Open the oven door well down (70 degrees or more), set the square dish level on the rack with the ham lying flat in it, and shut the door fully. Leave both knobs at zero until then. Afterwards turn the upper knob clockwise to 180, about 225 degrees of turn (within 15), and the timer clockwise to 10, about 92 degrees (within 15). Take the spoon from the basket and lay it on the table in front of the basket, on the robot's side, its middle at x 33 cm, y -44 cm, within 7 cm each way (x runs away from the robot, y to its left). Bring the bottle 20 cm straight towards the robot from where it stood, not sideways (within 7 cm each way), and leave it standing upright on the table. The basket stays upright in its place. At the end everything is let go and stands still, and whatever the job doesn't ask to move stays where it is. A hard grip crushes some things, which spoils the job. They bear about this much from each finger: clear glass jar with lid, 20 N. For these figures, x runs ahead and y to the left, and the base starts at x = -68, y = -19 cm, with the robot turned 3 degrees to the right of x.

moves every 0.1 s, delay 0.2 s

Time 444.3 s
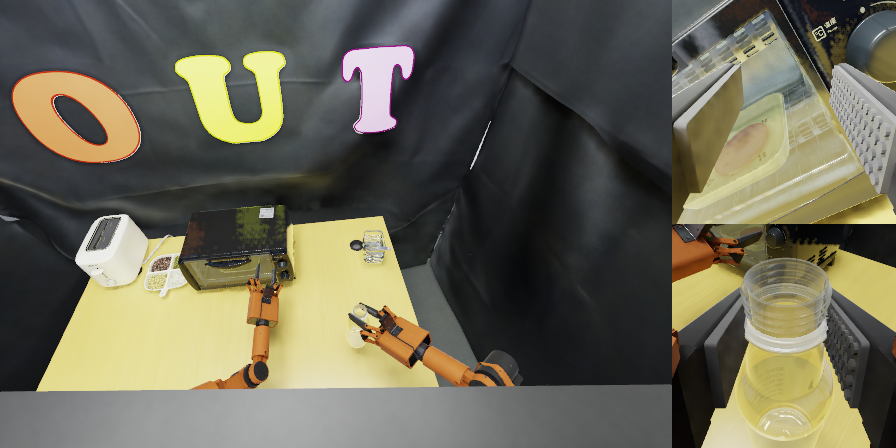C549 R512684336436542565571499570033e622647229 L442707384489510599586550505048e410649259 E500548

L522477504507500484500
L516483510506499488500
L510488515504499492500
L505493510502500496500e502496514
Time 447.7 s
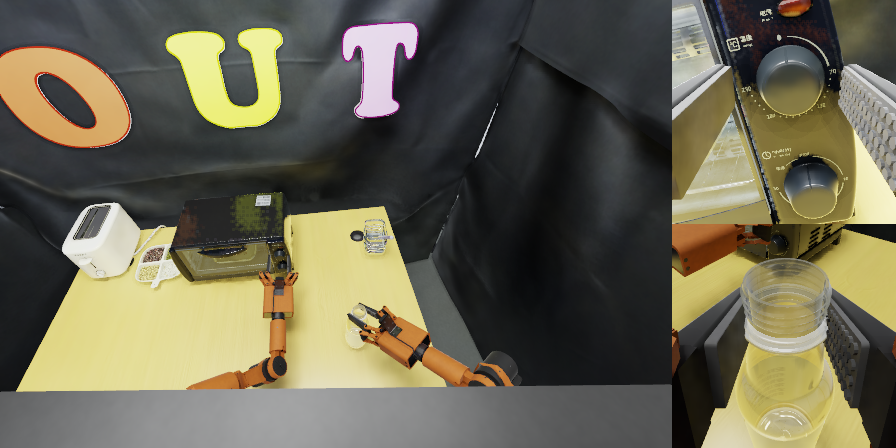C549 R514685335436542564571500571033e624647229 L454695387488499599597521511052e419648264 E500548

Re500502500 Le498503499
Re500502500 Le498503499
Re500502500 Le498503499
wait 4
L503500500500500500474
L505499500500500500474
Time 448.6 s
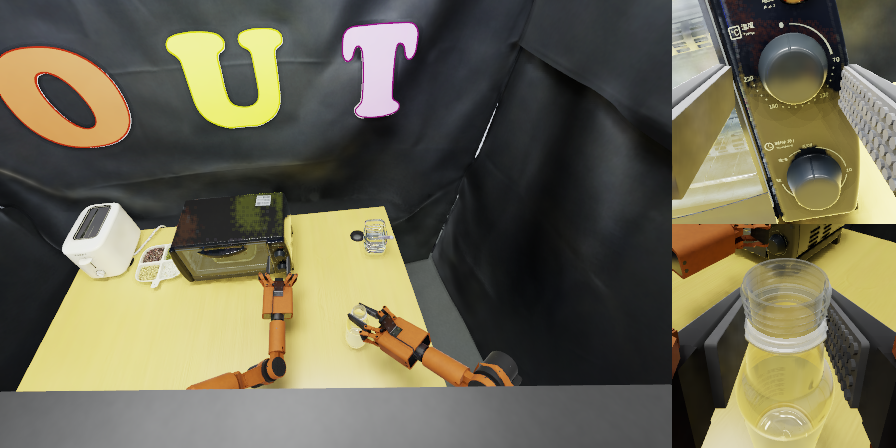C549 R514685335436542564571500571033e624647229 L454696387488500599597522511052e419648264 E500548

L503499500500500500481
L501500500500500500495
L501501500500500500495
L500500500500500500495
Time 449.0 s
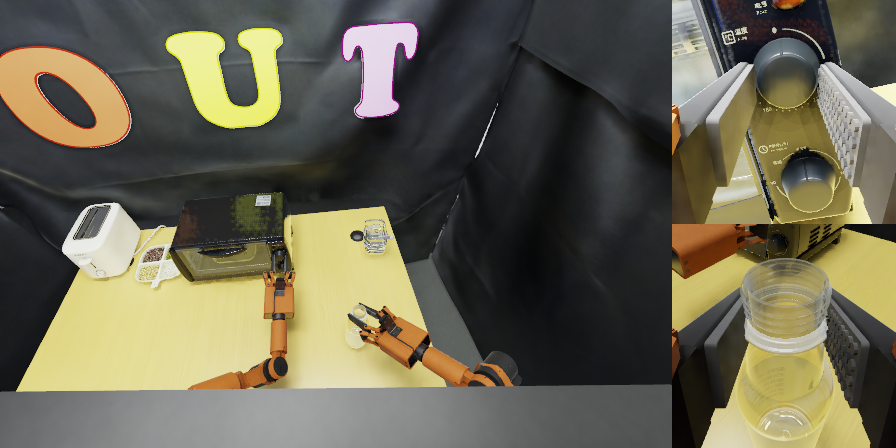C549 R514685335436542564571500571033e624647229 L455696387488500599597522511031e420647264 E500548

L500500500500500500505
hold
L500501500499500513500
L500500500497500525500
L501500500496500534500
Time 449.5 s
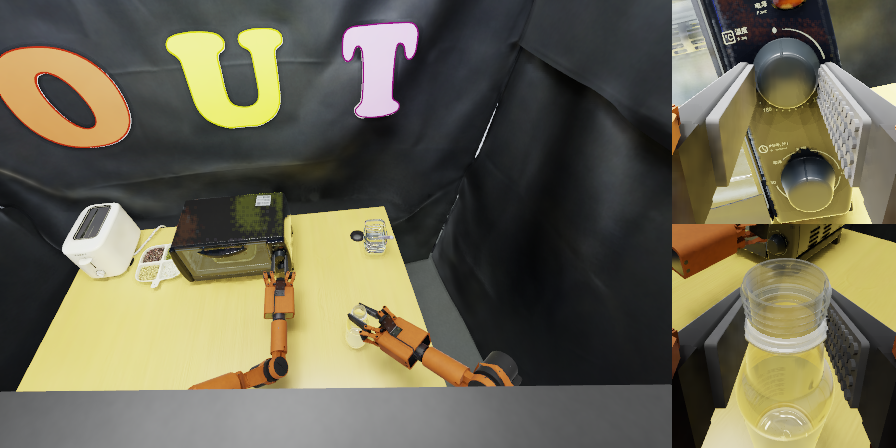C549 R514685335436542564571500571033e624647229 L455696387488500599596526512031e420647264 E500548

L500501500496500542500
L500500500495501544500e495500505
L500499501495500544500e493501504
L500500500496500543500
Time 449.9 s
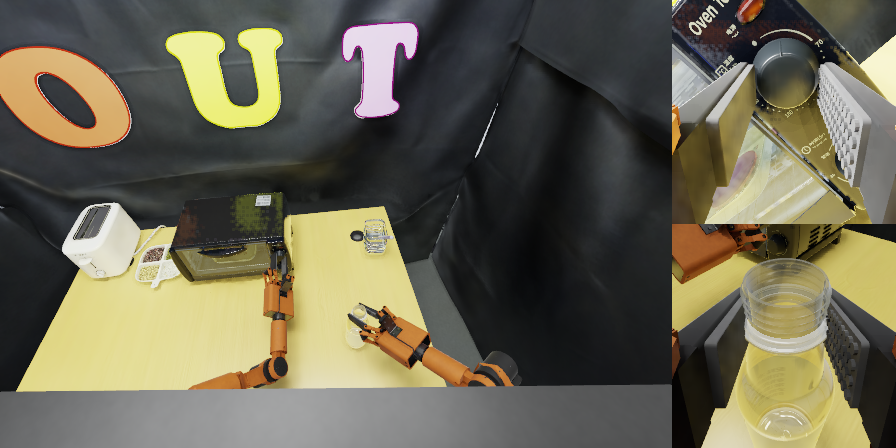C549 R514685335436542564571500571033e624647229 L454696387488500599566575508031e420647264 E500548

L501500500495500544500
L501500501495500544500
L500501501495501543500
L501501500495501544500
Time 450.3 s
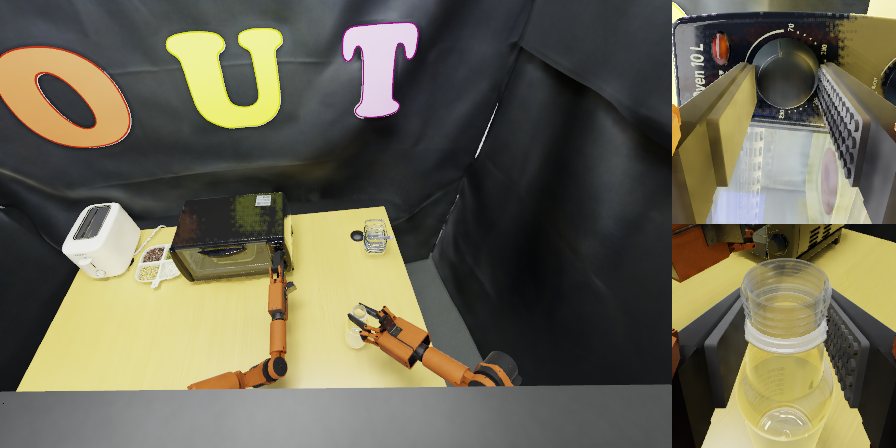C549 R514685335436542564571500571033e624647229 L454695387488500599501600500031e419647265 E500548

L501501500495500544500
L501500500495500543500
L501501500495500543500e496499506
L501501500495500544500e496499508
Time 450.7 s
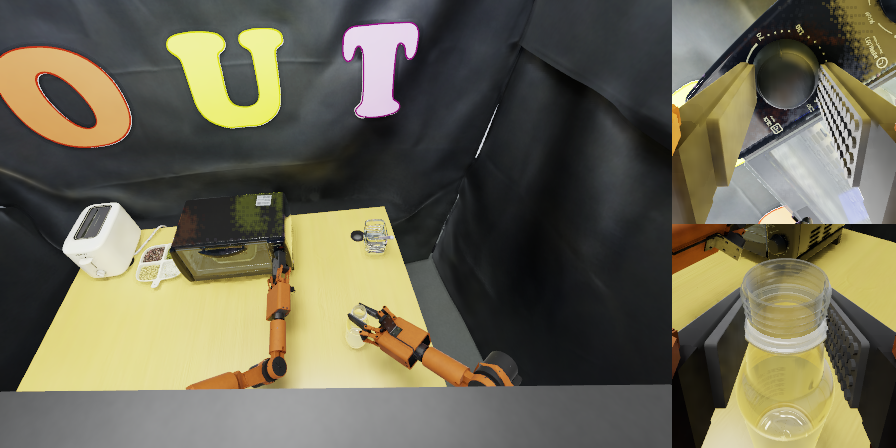C549 R514685335436542564571500571033e624647229 L455695387489500599436576493031e418648264 E500548

L500501501496500544500
L501501501495501543500
L502500501495500544500
L502502500495500544500
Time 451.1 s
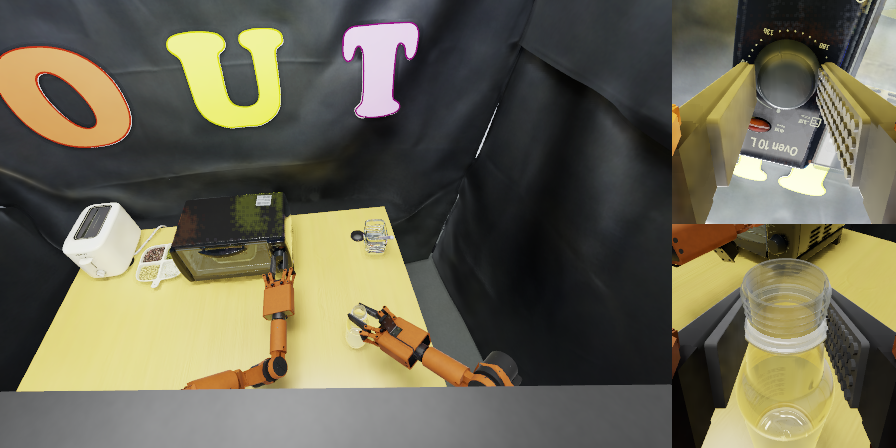C549 R514685335436542564571500571033e624647229 L455694387489500599402516489031e417647266 E500548

L501501500495500543500
L501502500495500543500
L501502500495500544500
L501501500497500532500
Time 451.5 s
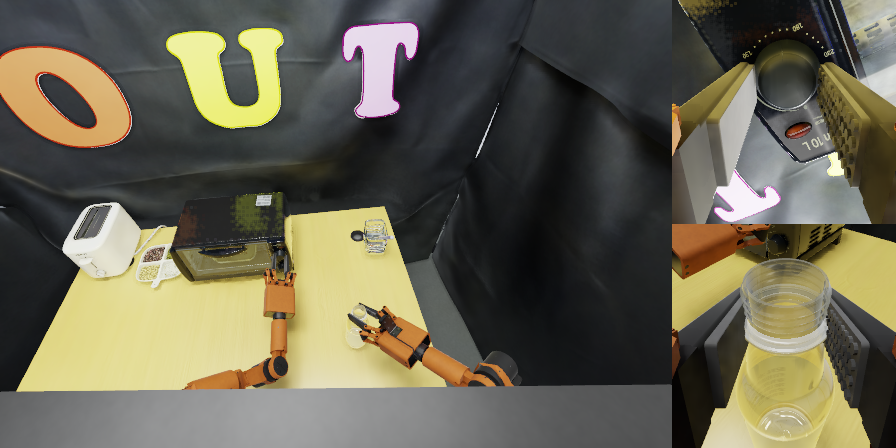C549 R514685335436542564571500571033e624647229 L456695387489501599415448491031e417647266 E500548

L501501501498501521500
L500501501498500511500e496500504
hold
hold
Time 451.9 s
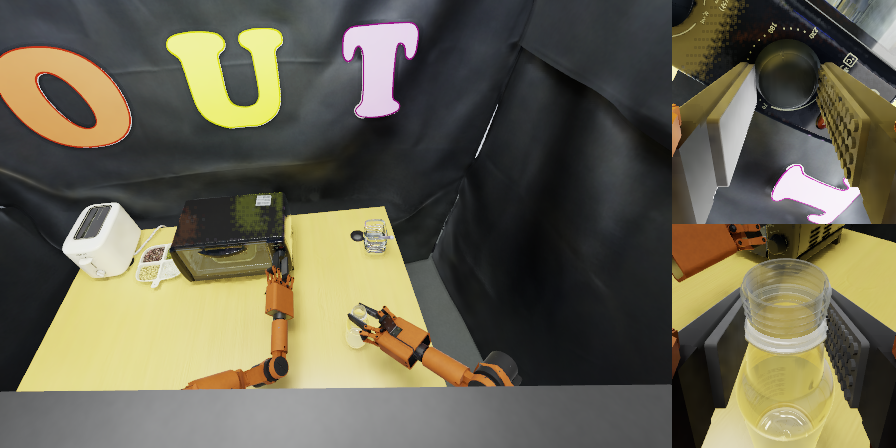C549 R514685335436542564571500571033e624647229 L456695387488500599446416494031e418647267 E500548

hold
hold
L501501499500500500520
L501501499500501500520
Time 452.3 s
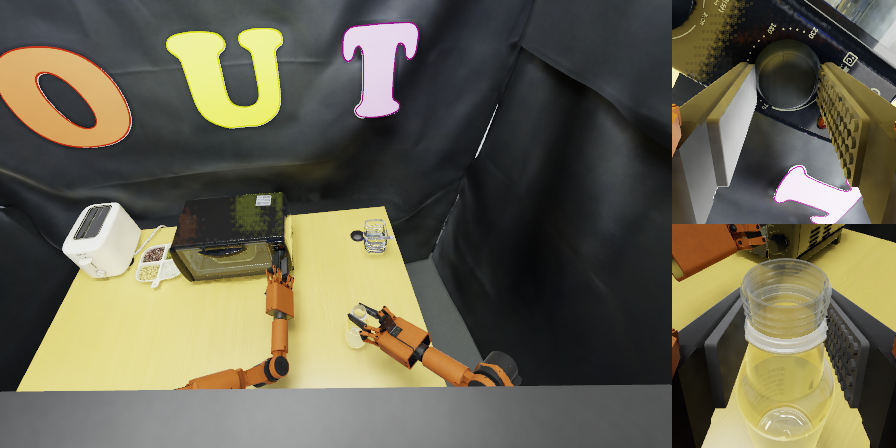C549 R514685335436542564571500571033e624647229 L456695387488501599447416494031e417647267 E500548

L501500489500500500516
L502501478500500500505
L502507482498501483500
L500513490496501466500
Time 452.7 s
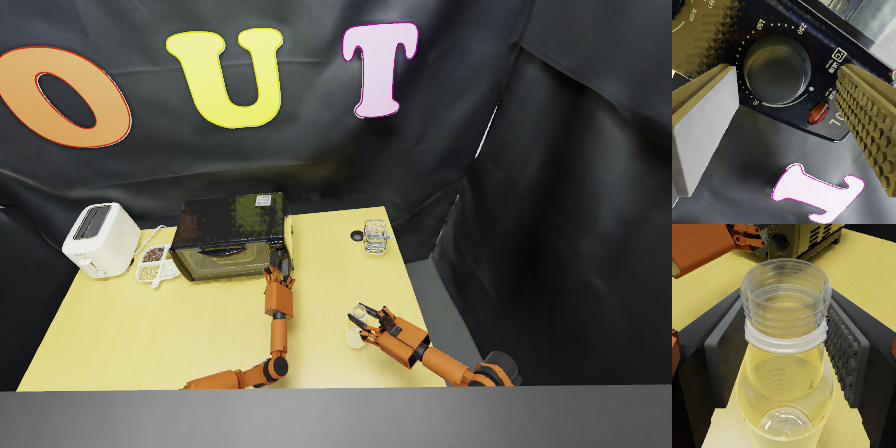C549 R514685335436542564571500571033e624647229 L456694385488500599447416494049e416648265 E500548

L500516495494500461500
L500516498494500459500
L500515499495501458500
L499514499495501459500
